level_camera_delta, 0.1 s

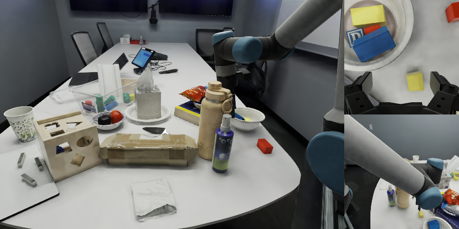R 242 342 760, 21 98 -4, -5 -3 -100, 72. Camera 437, 1 43 90, 100 -2 0

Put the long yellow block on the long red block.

R572497541503487508501
